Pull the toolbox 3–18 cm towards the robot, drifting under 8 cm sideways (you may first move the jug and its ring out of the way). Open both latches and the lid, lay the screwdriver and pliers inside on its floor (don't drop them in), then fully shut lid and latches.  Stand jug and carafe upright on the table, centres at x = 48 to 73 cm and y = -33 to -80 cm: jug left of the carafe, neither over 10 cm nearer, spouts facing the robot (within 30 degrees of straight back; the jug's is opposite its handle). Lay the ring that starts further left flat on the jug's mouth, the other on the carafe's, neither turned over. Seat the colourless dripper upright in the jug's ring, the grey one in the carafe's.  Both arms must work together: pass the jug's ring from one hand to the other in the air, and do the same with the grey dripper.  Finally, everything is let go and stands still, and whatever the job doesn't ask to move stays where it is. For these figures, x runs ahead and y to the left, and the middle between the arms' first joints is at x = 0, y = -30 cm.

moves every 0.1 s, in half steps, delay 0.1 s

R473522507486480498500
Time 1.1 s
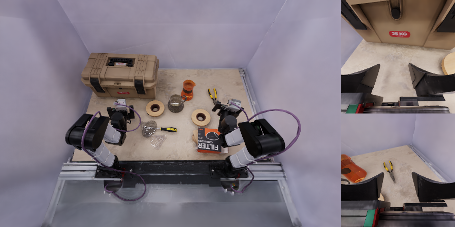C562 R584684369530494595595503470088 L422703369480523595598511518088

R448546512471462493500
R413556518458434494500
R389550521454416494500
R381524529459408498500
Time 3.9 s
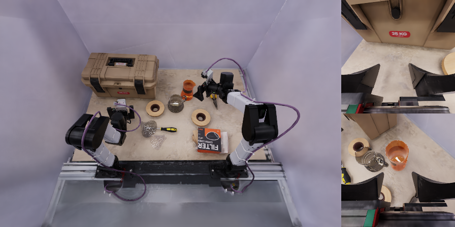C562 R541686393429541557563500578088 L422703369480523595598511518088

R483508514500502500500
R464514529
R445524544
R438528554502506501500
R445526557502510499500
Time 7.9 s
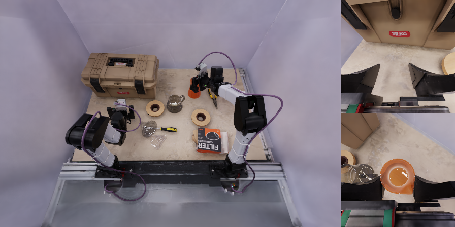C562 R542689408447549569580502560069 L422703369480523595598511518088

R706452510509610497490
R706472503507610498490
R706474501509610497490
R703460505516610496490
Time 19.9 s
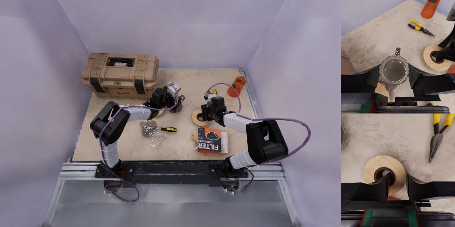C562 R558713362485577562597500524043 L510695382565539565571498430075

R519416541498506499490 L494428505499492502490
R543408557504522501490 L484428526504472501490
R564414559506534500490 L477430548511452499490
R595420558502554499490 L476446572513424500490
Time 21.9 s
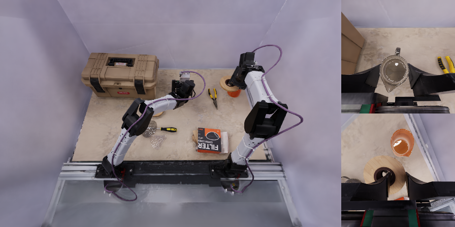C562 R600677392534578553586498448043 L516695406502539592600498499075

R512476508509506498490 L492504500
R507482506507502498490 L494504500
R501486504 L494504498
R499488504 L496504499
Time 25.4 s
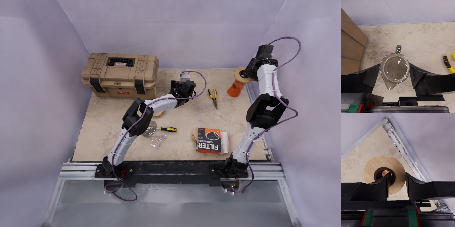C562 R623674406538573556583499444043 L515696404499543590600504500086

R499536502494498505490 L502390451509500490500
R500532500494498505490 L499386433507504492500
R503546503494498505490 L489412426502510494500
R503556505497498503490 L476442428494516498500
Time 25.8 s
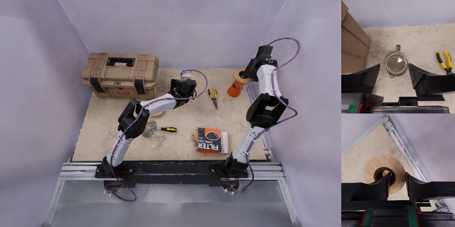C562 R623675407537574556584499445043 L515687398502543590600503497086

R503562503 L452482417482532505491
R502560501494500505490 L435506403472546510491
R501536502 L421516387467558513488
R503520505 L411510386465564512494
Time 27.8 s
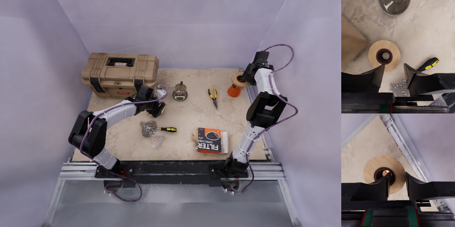C562 R623684406536576555584500446043 L479700364546578543571498429058

L500490500
L502494501
hold
hold
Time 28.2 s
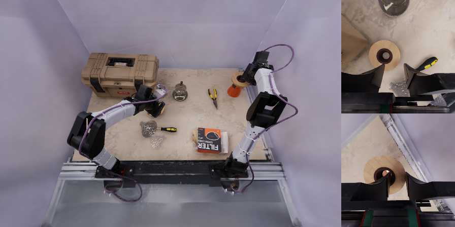C562 R623684406536576555584500446043 L479699364547577543570497429058

hold
R500500500500500500514
R500500500500500500512
R500500500500500500511
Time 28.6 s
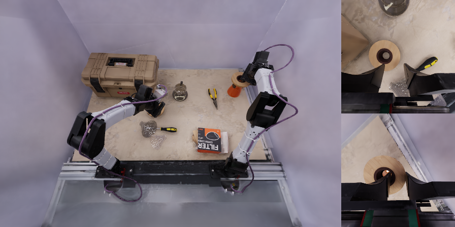C562 R623684406536576555584500446049 L479699364547577543570497429058

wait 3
R497482491496500501500 L514508517
R493464481489500503500 L528518533502498501500
R494436486491500502500 L535532542502500499500
R497410495498500501500 L539538549507500498500
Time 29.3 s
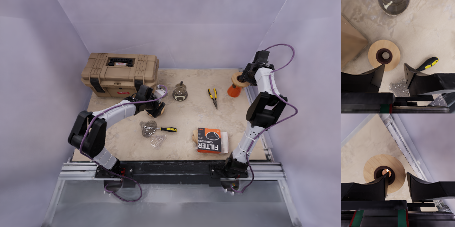C562 R623682406535577553584499446054 L480701364546578542570497429058

R499420496500500500500 L535538542509500497500
R498442493498500499500 L531538536512498495500
R497476489 L525534526509498497500
R497498489493500502500 L517540513
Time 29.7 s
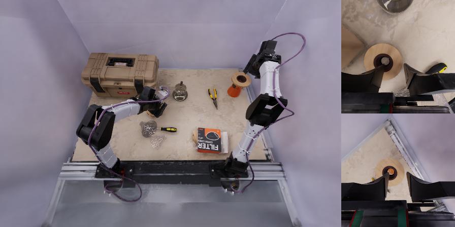C562 R624669408536574557584501446054 L482708368546578542570497429058

R497504489493500502500 L511534503
R497498491 L512524502
R498496491 L513514506
R498496493 L513512506
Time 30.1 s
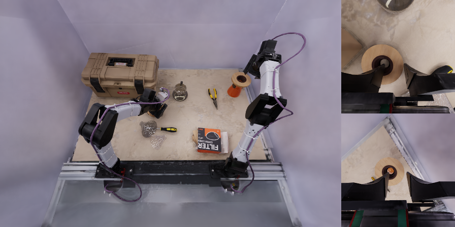C562 R624670407536575555584500446054 L482711369546578543571497429058

R499494496 L511512503
R500492500 L512514502
R500494500 L510514501
L506508500
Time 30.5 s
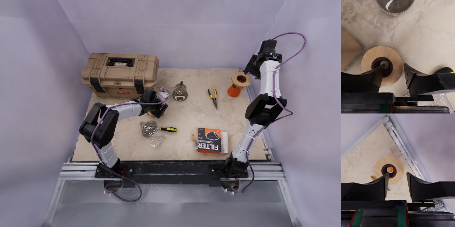C562 R623669407535576554584500446054 L483712369546577544570498429058

hold
hold
hold
hold
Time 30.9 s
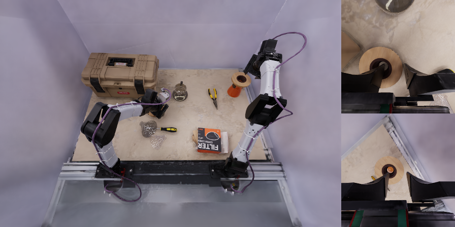C562 R623669407535576554584500446054 L484713369546577544571498430058

hold
L500500500498502501460
L500500500498502501460
L500500500498502501460
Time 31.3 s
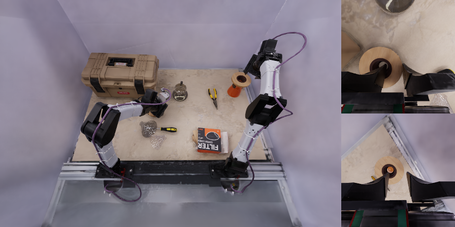C562 R623669407535576554584500446054 L484713369546577544571498430045

L498500499498502501460
L498500499498502501460
L500500500498502499460
R465492506513490519500
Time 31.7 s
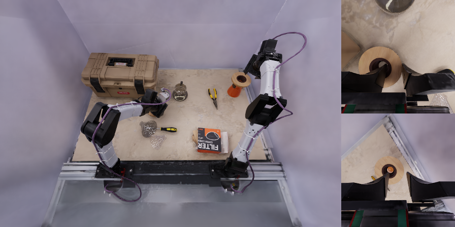C562 R623669407535576554584500446054 L484713369546577544571498430044

R430484512526478537500
R384462498544466563500 L490482484496502501490
R355414490564460578500 L480464469493504502490
R345374474577460586500 L478440456495510503490
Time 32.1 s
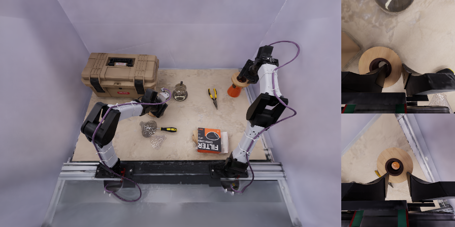C562 R613677405516580558586517452054 L484713369546578543571497429044

R339370466576460588500 L476418449498518501490
R337388458567456589494 L492410452502536499490
R337408445557450588494 L507414454505552497490
R335430430545442587495 L525420443502578499490
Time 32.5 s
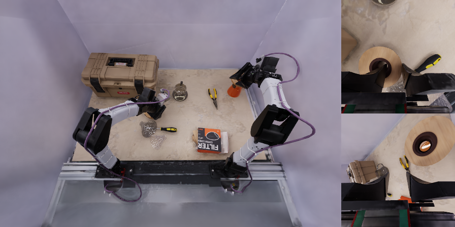C562 R591668396476560576574562474051 L481705360548581534564495423044

R335440417537436584500 L538422428501598498490
R332452412527428577500 L548412423501606496490
R330462405521422571500 L553408420500608494490
R326468410513416562495 L562412427500598492490
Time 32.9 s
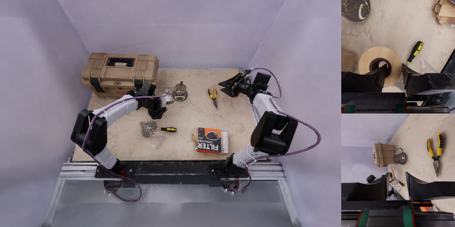C562 R568669384439536571545589494048 L486694353557582512529494404044

R332478412506414556495 L563424435497588491490
R348490421500418550495 L556442452497570491490
R360510423490424547500 L552450466499554489490
R388516427491436537500 L539462474501538490490
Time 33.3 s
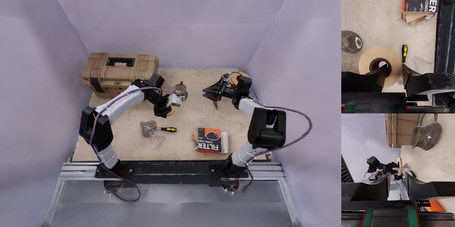C562 R541670373410514542518598505042 L497682348560580490490495401044

R411508434498444529500 L530470478501530490490
R442508451501460519500 L520478483500520492490
R461516463499472510500 L514484488500512492490
R481514473499482504500 L512488489500508494490
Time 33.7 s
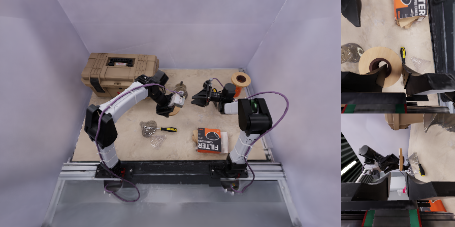C562 R527675366402502518502600499042 L501679347559579483478496403044

R491506483499490502500 L511488491500506494490
R495502488502494501500 L511488491500506494490
R497502491 L511488491502506492490
R497506491 L511488493502506494490
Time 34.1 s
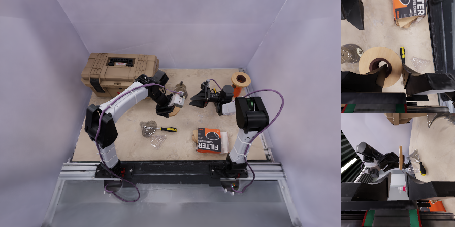C562 R526675364401501514501600499042 L501679346559578482477496403044

R497506491 L507488496502504494490
R496506493 L504490499
R495506494 L502492501
R497504497 L499492502
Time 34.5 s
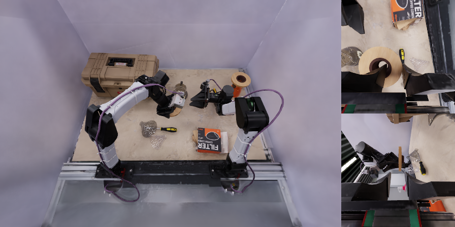C562 R525676363401501513501600499042 L502679345561577481474496403044

L499494504
L499494504
L499494504
L499494502
L499494502
L499494502
L499494502
L499494502
L499496502
L499496502
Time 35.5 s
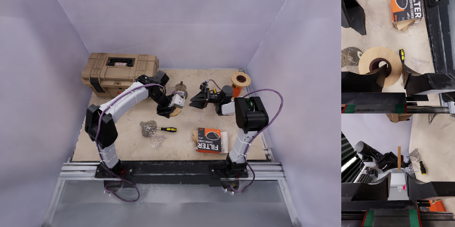C562 R525676363401501512501600499042 L502678345561577481474496404044

hold
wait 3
R481500494498502499500
R462502489
R441500480
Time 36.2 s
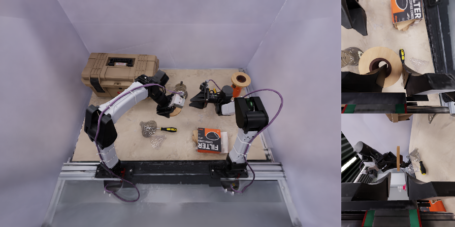C562 R524677362401501511501600498042 L502678345561577481474497404043

R431492479501504498500
R436486485502508499500
R444480492504508499500
R457474498508508500500
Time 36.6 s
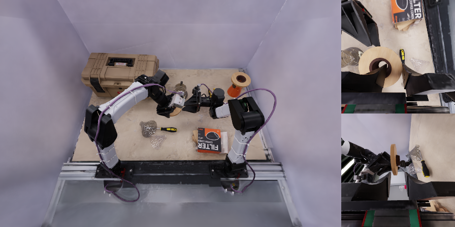C562 R514679357400503508502600493042 L502678345561577481474497403043

R466474500510508501500
R480474502510508501500
R490472505510506501500
R498472506510506501500
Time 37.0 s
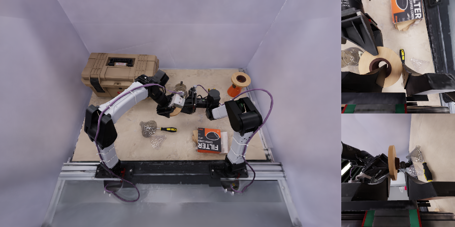C562 R508680355400503509503600493042 L502678345561577481474497403043

R500472506510506503500
R500470506510504503500
R500470506510504503500
R501472504510504503500
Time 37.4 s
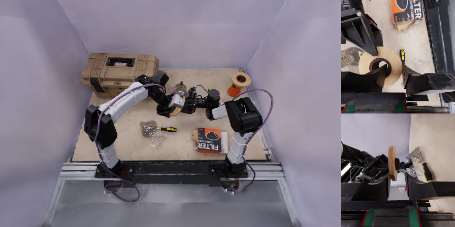C562 R508679356401503510503600493042 L502678345561577481474497403043

R499478504508502502500
R499490502
hold
hold
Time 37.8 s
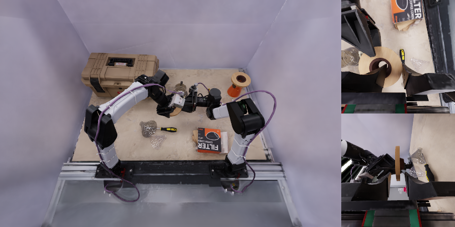C562 R508676356401502511502600497042 L502678345561577481474497403043

hold
R499502502498500499460
R499502502498500499460
R499502502498500499473
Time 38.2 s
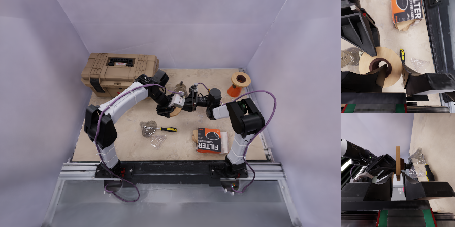C562 R508676356401502511502600498020 L502678345561577481474497403043

R499502502498500499489
R499502502498500499489
R499502502498500499489
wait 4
L500502500500500500514
L500502500500500500512
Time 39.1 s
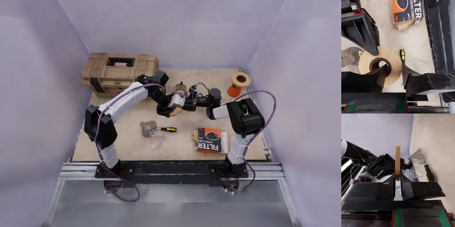C562 R508676356401502511502600498012 L502678345561577482474497403043

L500502500500500500512
hold
hold
hold
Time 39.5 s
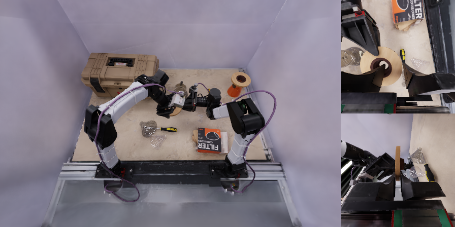C562 R508676356401503511502600496012 L502678346562577482474498403054

L493480489494500505500
L488456484492500506500
L489430486493500504500
L494420492494500505500
L494444492493500504500
L494470492489500507500
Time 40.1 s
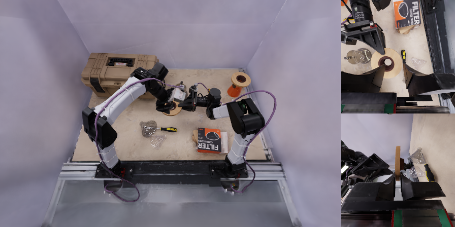C562 R508676356401503511502600496012 L503665347564576485474503403054

L491502487487500509500
L495512490489500509500
R504502522502502501490 L495508503490492493500
R508504544500506500490 L494500519490484478500
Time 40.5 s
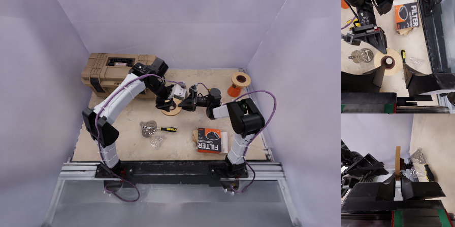C562 R508676356401502511502600497012 L503661347563576484474501403054

R522510588498512499490 L478494533481466459500
R533516619496516499490 L454478549478450441500
R554524646494520500490 L430464552472436433505
R567532654492522500490 L422454550471432429505
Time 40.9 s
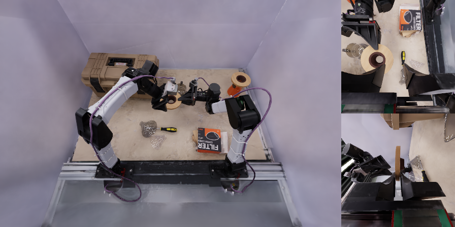C562 R509676369401501516501600501012 L496665351575565490492494401054

R567536637490520499490 L421456549469434428506
R566536620488518498490 L419462549469436430500
R555530589488514498490 L416470544466440431505
R548526571490510499490 L411472538466442431500
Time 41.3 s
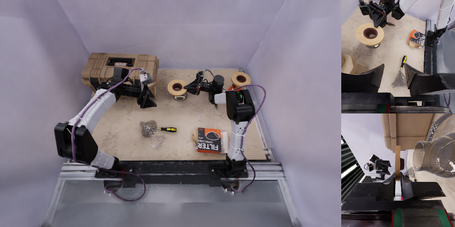C562 R519680392404500527501600502012 L480662358591539515526476406061

R536522546490508499490 L409468531470442433505
R528520531492504500490 L408464529473442431500
R520516516492502500490 L407460531476442432505
R514512508492502500490 L405458532481442432500
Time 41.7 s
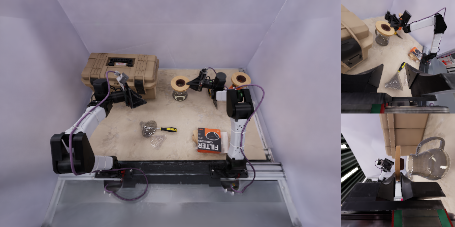C562 R523682400405500531501600501012 L464664362590517541543449426066

R512510502492500500490 L400470535476436432500
R512508502492500500490 L395482537474432434500
R512508502494500500490 L388508548464426433505
R512508502494500500490 L380526554456420432505
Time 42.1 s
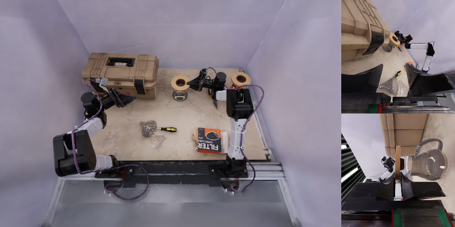C562 R524682401405501531501600501012 L449663365576500565544426448069

R510506501494500500490 L373530556457418435505
R508506500 L367526554462414439500
R502504499 L366524550467414442500
L367530546467414442500
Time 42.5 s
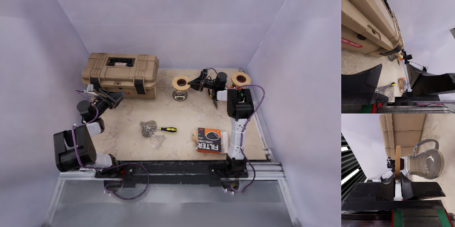C562 R525683402405501532501600499012 L433668371548499588533407481074

R499502498 L378532539469422445500
L388534533469428449500
L407534524471442456500
L421530518475452463500
